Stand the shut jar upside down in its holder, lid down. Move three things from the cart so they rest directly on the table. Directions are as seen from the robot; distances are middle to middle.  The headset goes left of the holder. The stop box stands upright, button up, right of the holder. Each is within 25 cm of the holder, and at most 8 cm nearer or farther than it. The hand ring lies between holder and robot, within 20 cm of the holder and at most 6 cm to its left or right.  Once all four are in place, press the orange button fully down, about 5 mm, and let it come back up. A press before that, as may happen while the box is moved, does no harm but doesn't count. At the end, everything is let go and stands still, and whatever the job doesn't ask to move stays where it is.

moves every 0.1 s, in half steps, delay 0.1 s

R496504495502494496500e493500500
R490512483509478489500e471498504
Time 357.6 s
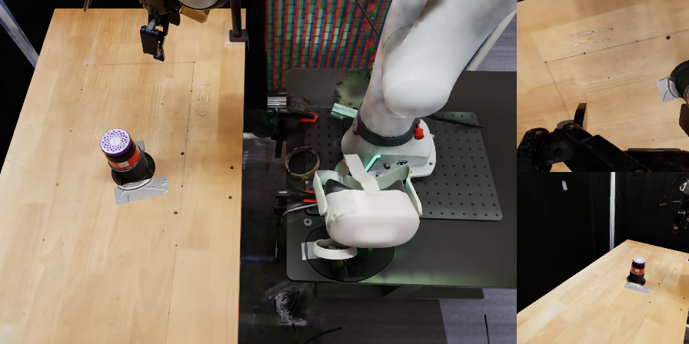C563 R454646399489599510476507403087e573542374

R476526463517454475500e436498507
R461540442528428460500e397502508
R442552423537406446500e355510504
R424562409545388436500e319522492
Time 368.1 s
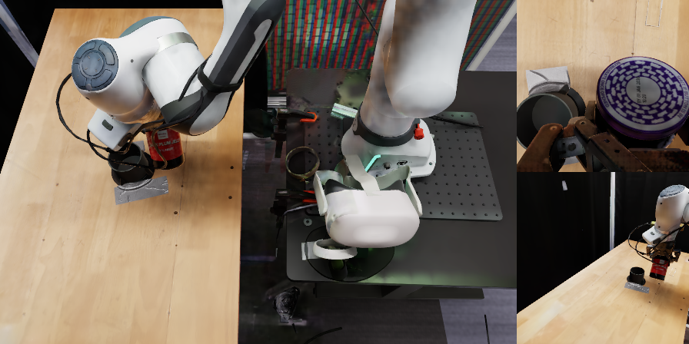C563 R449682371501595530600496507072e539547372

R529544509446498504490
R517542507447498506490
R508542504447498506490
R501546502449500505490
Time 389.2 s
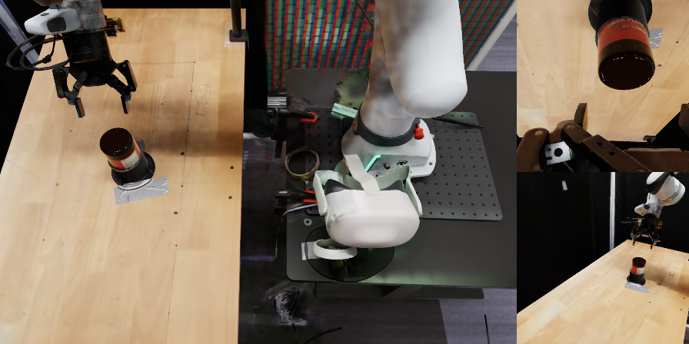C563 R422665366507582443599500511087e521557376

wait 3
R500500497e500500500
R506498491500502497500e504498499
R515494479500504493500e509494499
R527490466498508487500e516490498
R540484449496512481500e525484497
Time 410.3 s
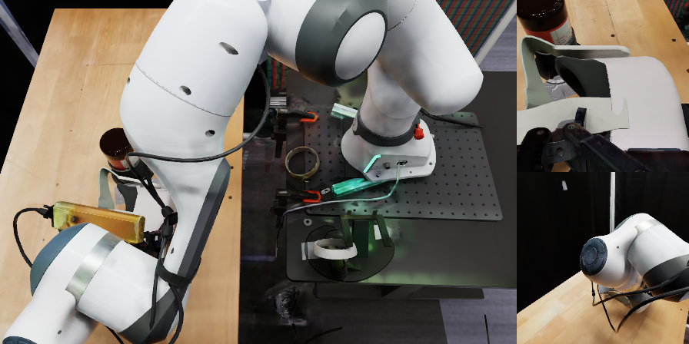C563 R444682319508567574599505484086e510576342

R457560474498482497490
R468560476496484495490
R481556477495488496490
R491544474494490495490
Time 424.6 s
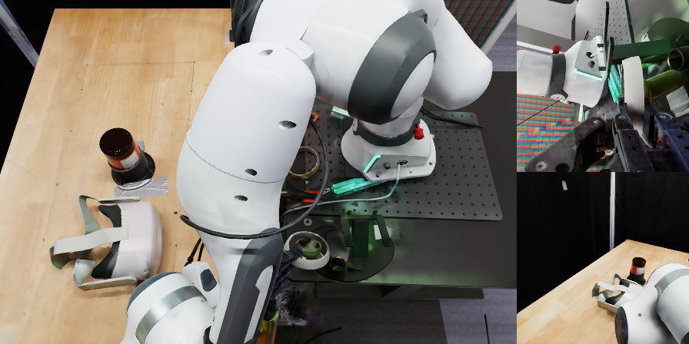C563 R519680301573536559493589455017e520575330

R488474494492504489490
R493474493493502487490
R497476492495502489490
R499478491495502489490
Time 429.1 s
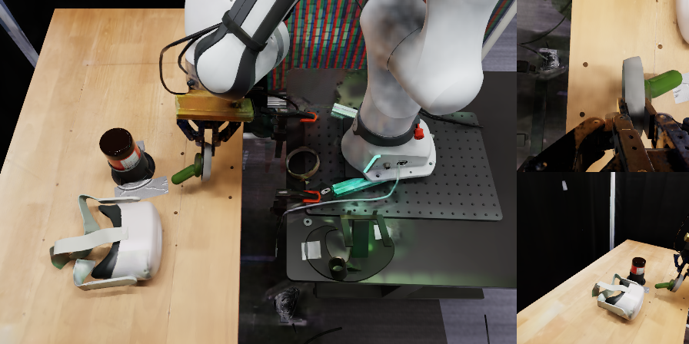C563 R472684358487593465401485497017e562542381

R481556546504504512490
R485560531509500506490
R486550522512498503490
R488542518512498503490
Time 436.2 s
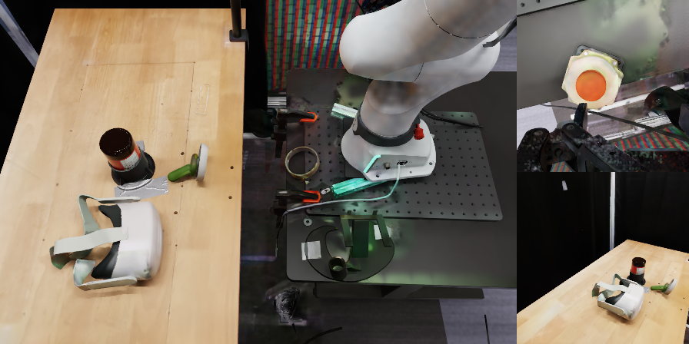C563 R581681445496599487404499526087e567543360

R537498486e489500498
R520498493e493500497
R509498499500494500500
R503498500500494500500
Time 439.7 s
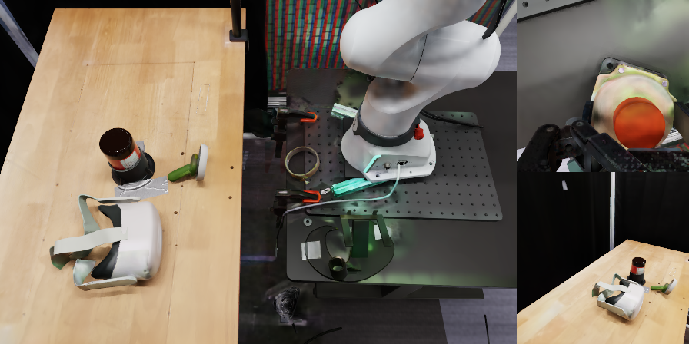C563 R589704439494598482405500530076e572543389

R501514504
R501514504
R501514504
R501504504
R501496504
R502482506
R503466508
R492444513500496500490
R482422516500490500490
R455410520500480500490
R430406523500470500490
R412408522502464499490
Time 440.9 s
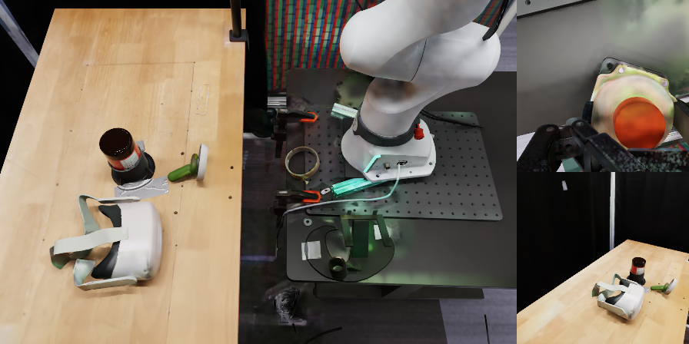C563 R586697441494598481403499525076e570542382

R405412522502460499490
R431432513502472499490
R459452508500484500490
R483468500
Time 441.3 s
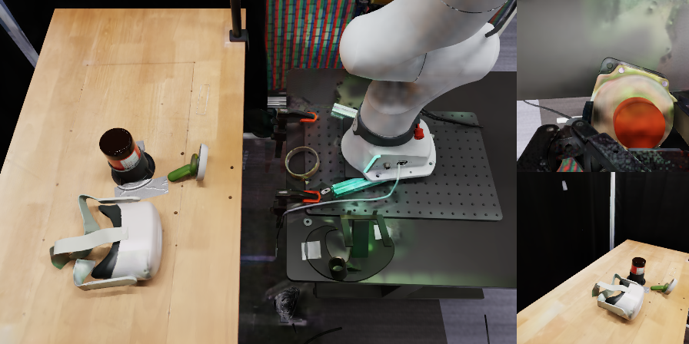C563 R574688445499598481400500507076e567542372

R494478499
R496482498
R496482498
R496482501
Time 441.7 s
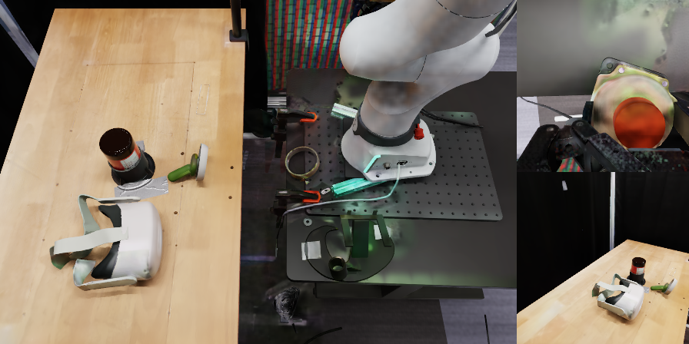C563 R573687444499598481400500505076e566542370

R497486502
R497490502
R498496501
hold
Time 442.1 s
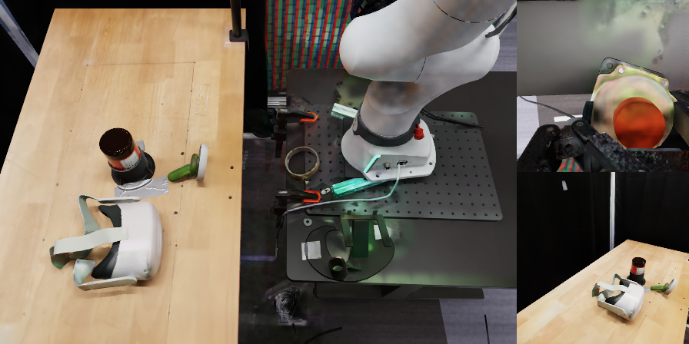C563 R573685445498598481400499505076e566542368

hold
R502504499
R502504499
R502504499
R502504499
R502504499
R502504499
R502504499
R472504495499488498490
R443504492500476500490
R424504491500470500490
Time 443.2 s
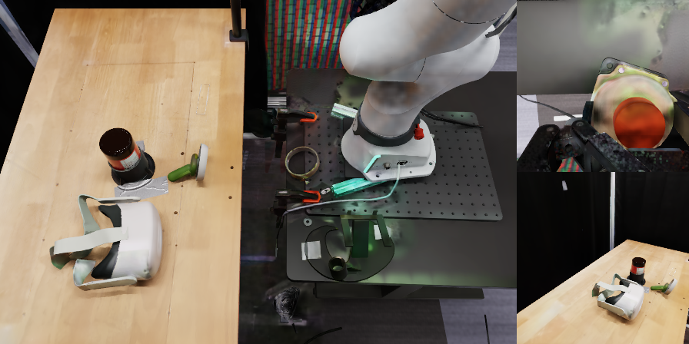C563 R572685445499598481400500503076e566542367

R409502487500464500490
R405500485500462500490
R413500486501464502490
R413498479501462502490
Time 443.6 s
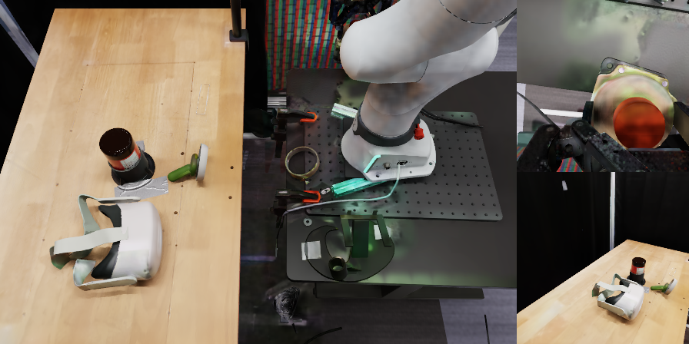C563 R559685443503598480401500486076e565542367

R412498474501460502490
R420498474501464502490
R419496467503462500490
R419496463503460500490
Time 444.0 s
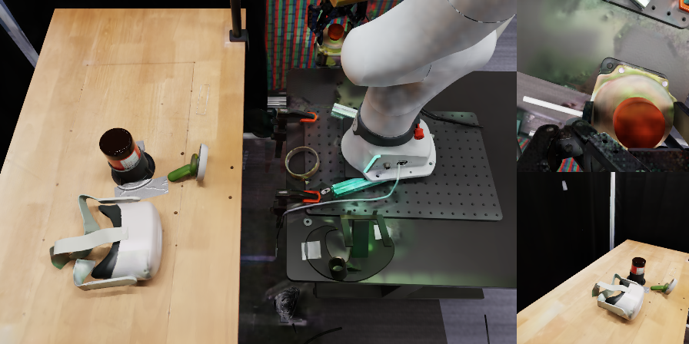C563 R546686440506598481405500468076e565542367

R424494463503464500490
R424494456501462502490
R424492453502460503490
R432492453502464503490
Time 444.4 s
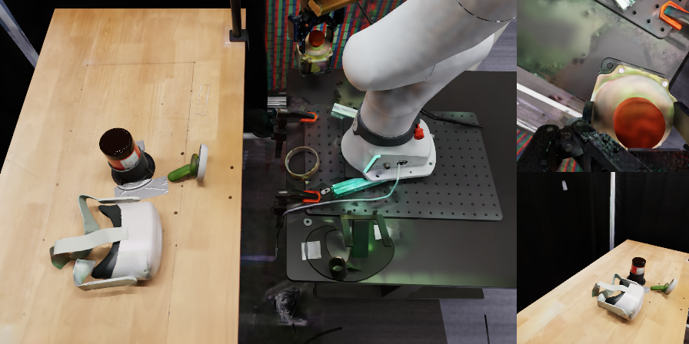C563 R534686435510598482413500451076e564542366

R433490448504462502490
R433490442503462500490
R439492443503462500490
R433492445503466500490
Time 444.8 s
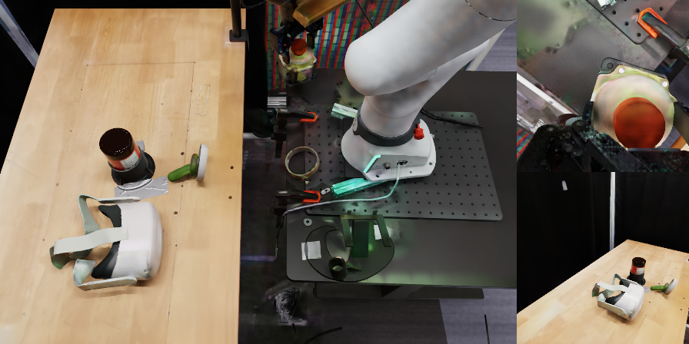C563 R523686427513598484423500436076e565543364

R428492448501470502490
R420492451501472502490
R437492467501480502490
R428496476501488502490
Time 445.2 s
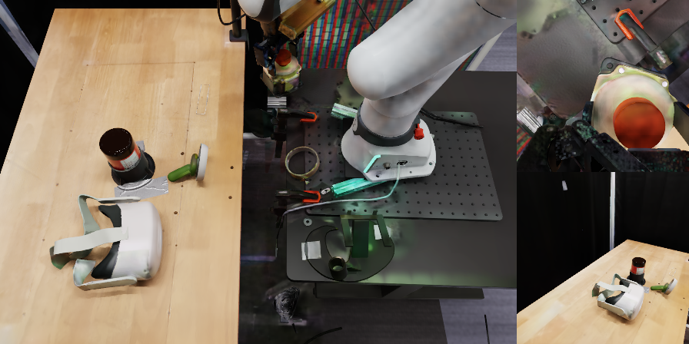C563 R514686419515598487434500425076e565543363

R419500480
R403504479497498500490
R417506484
R411508483
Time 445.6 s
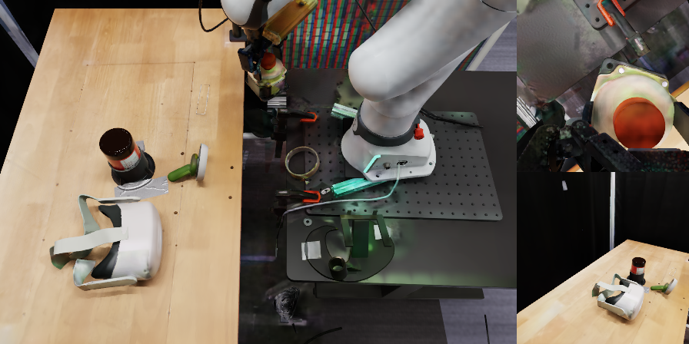C563 R504685416516598489438501421076e562543365

R408510485
R398510485
R416508489
R413510489
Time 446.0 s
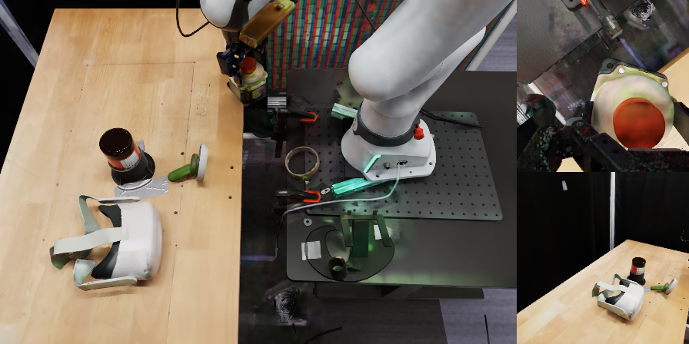C563 R493686413515598487438499421076e557543371

R409510490500502497490
R399510489
R417510491
R413510489
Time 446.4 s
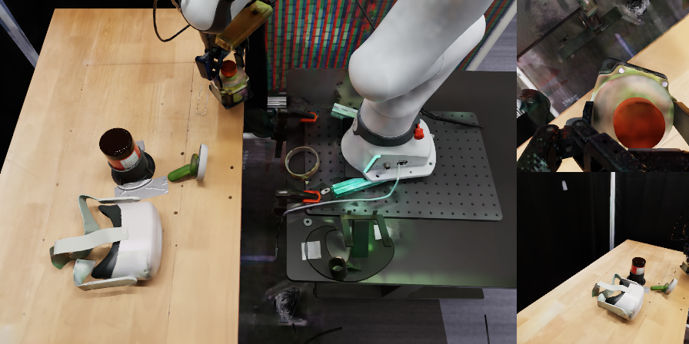C563 R481686411515598487438499422076e551544378

R412512487499500496490
R401510485
R419508487
R415510488
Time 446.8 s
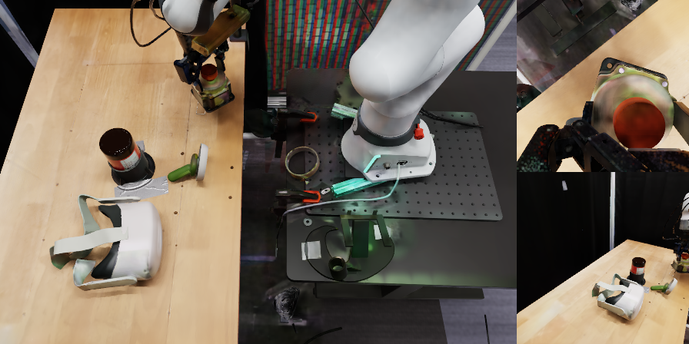C563 R469687409516598487438500421076e545546386

R413510489
R402510487
R420510489499502496490
R415512488
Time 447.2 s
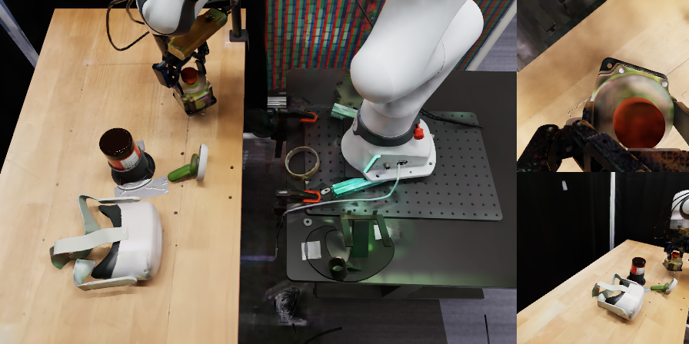C563 R458687407516598487438499421076e538549392

R413512489501502494490
R400512488
R420512491
R415518492
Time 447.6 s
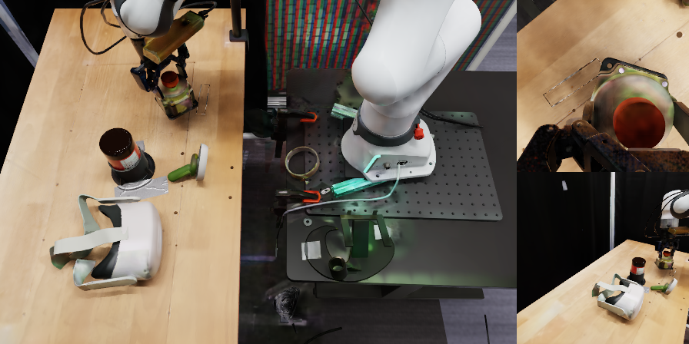C563 R446688404517598486438499421076e532554397

R413524496
R417526498501502494490
R411536500
R411544503
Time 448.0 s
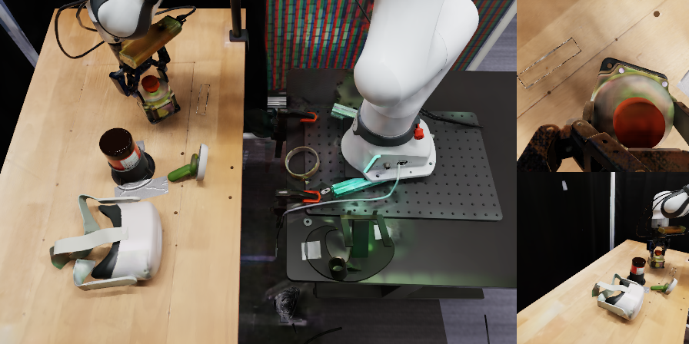C563 R435689401517597485438499421076e524560401

R433552506504502495490
R456558507505502496490
R476554508505502496490
R487544509505502496490
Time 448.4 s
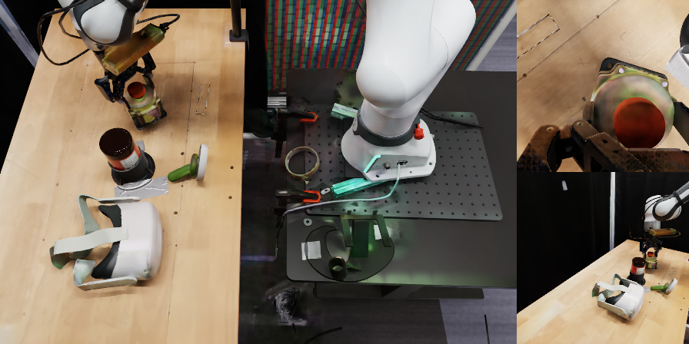C563 R427695401518597484438498421076e517567405

R490532510506502498490
R490522510507502500490
R490516510507500500490
R490514507507500500490
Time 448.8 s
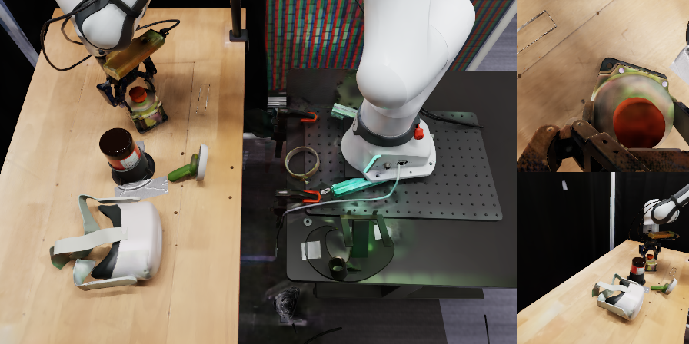C563 R427698401519597483438498422076e515569406

R490512507507500500514
R490512507507500500512
R491512509507502500512
R495512506506502501507
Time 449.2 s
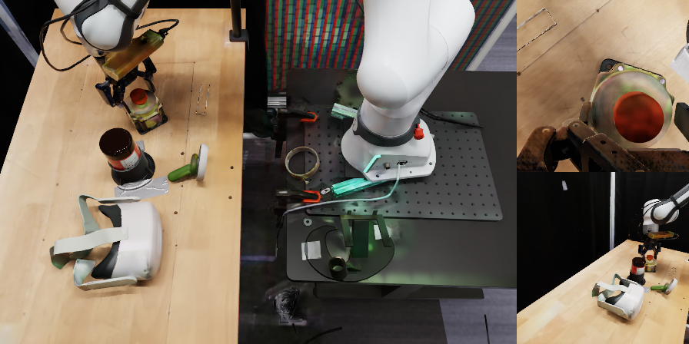C563 R426698401519597484438499421084e515570406

R498514504
R501514502
R498510501
R497506500
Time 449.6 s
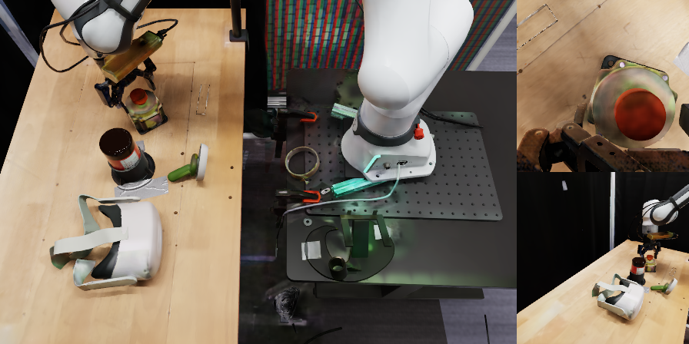C563 R426699402519597486438501422087e514570405

hold
hold
hold
R500476500505500506500
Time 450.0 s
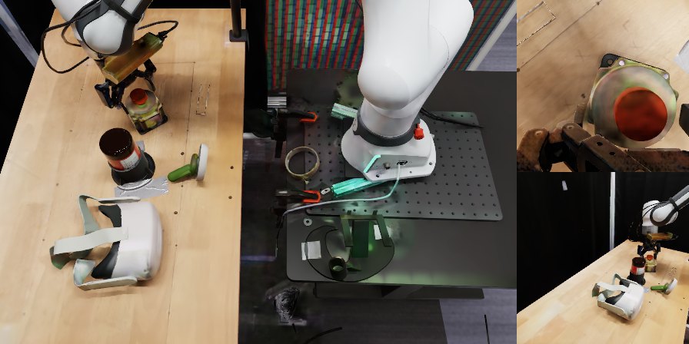C563 R425700402519597486438501422087e514570405

R500452503511500515500
R504428502516500518500
R514410499518498522500
R525414497521498522500
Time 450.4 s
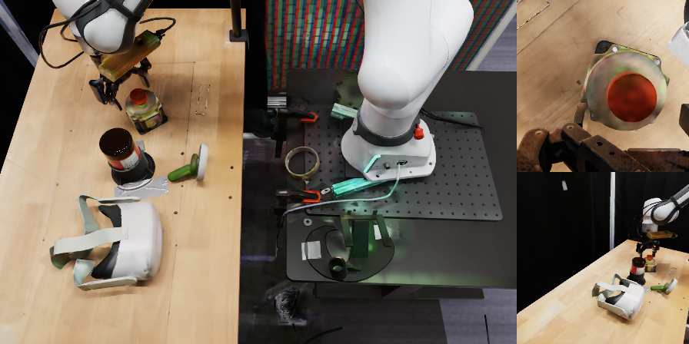C563 R421696403512599489437499422087e516568404

R530424498522500524500
R536450499516500515460
R539472499510500507460
R536486499507500503460
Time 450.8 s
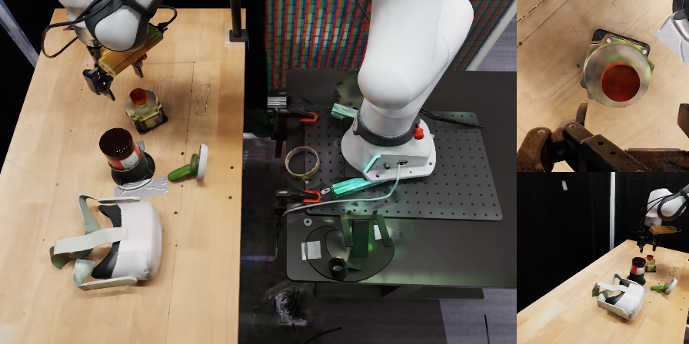C563 R421686403501600498437499422080e522560398

R530494501503500500460
R526496501503500500460
R524494502503500500460
R520492503503500500460
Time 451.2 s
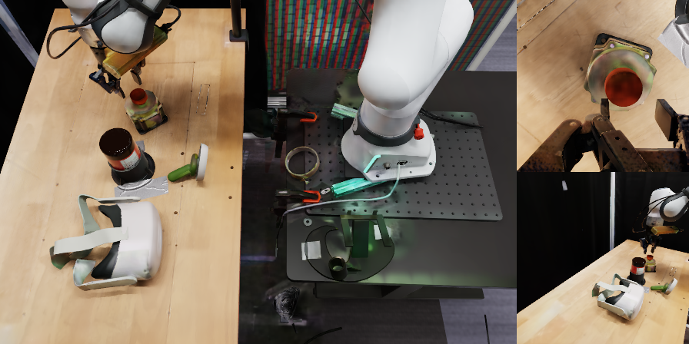C563 R423686402500600499437499422044e524558397

R516492501503500500460
R509494499500500500469
R503496498500500500478
R498500497500500500487
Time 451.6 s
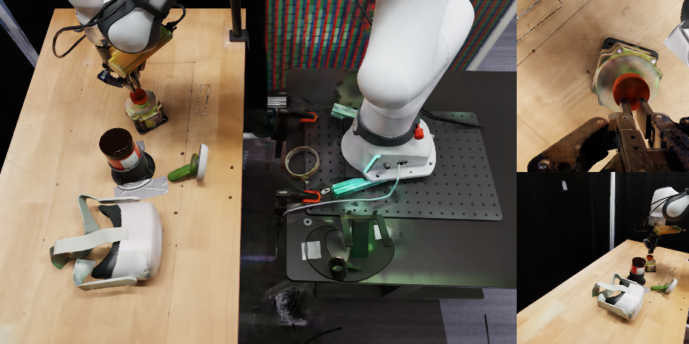C563 R425685403500600500437500422008e526557396

R496502498
R494504499
R494504499
R496504501
R496504501
R494504499
R494504499
R494504499
R494504499
R494504499
R494502499
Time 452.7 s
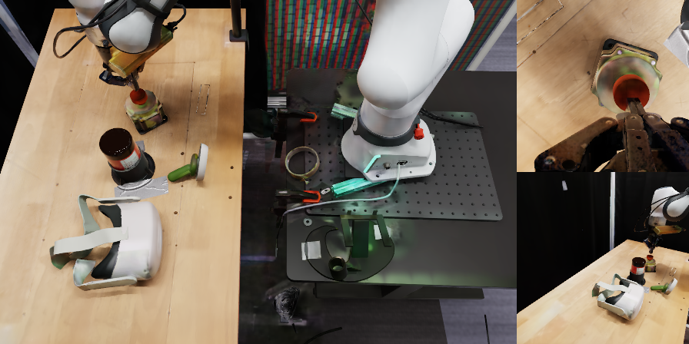C563 R425685403500600500437500422000e526556396

R494500499
R496498501
R496498501
hold
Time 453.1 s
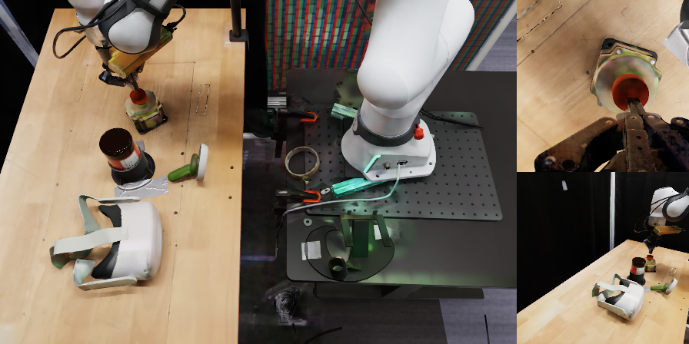C563 R425685403500600500437500422000e526557396

hold
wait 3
R506508495
R511514492
R511514495
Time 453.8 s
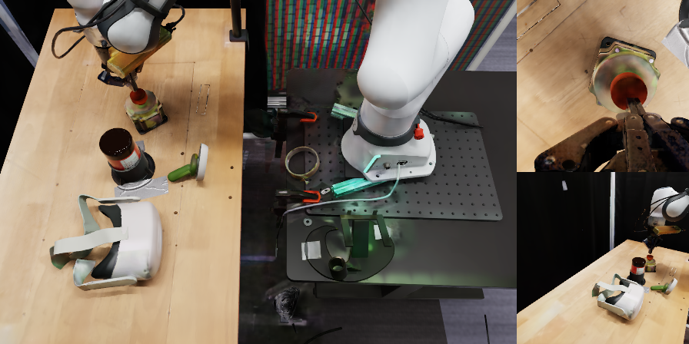C563 R425685402500600500438500422000e525557396

R514518495
R514518495
R513516498
R510518497
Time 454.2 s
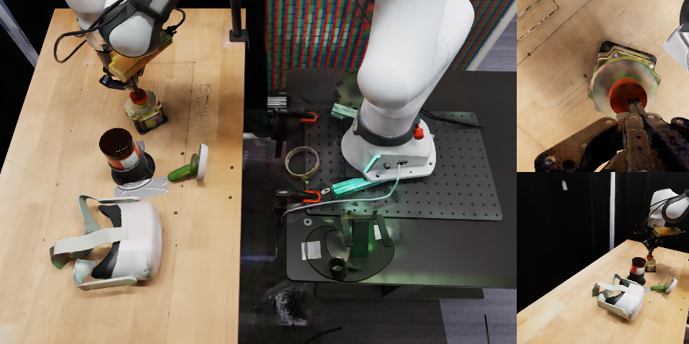C563 R425687401501600500438500422000e525558397

R510518500
R510520500
R510522503
R510518503
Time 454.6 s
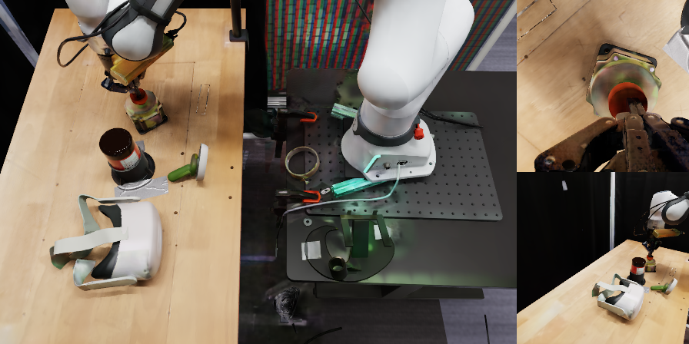C563 R425689401501600500438500422000e524558397

R510514503
R510510503
R510508503
R510508503
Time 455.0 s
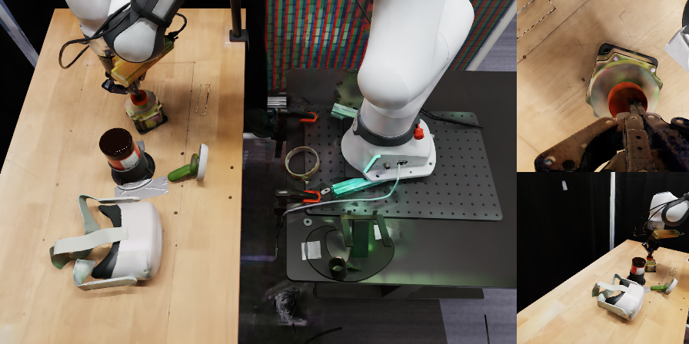C563 R425690401501600500438500422000e523559397

R511508502
R511508502
R511508502
R511508502
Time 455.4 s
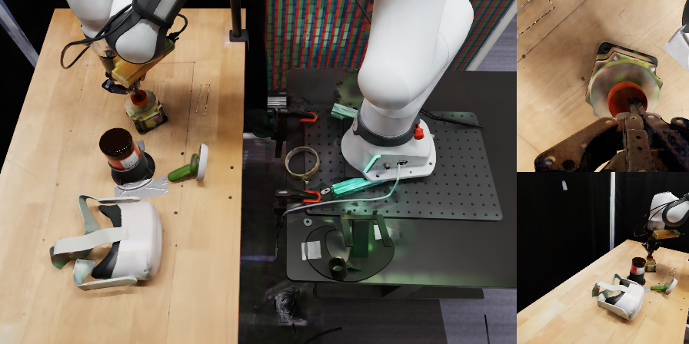C563 R425690401500600500438500422000e524558397

R511508502
R511508502
R511508502
R511508502
R511486502
R511466502
R511446502
R511424502
R514398499498500497540
R518380497498498497540
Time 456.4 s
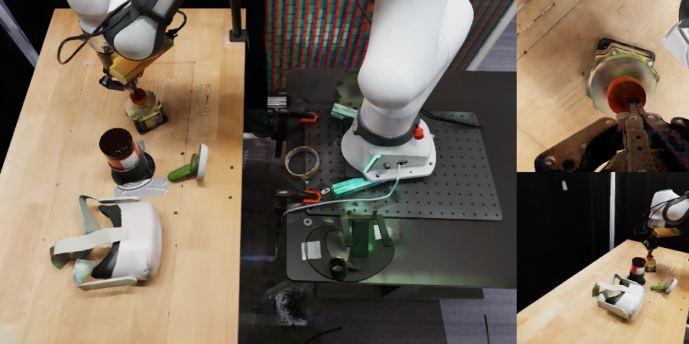C563 R424686402498600501437499423001e525557395

R518364497496496495540
R516356495498496494540
R516388495498496494540
R515426494496496495540
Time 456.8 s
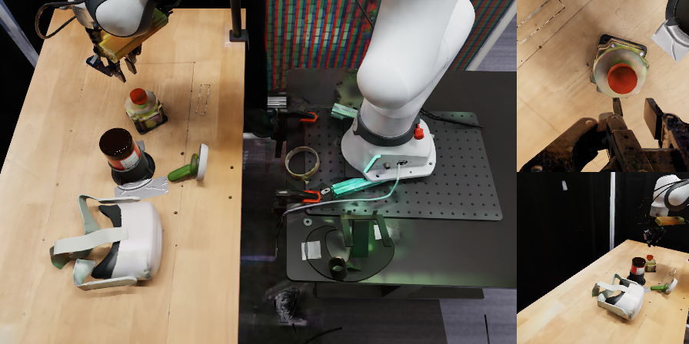C563 R425671402498600501436500423032e532552391

R516460491496496495540
R514480492494496495540
R514486492494496495534
R513486491494496495525
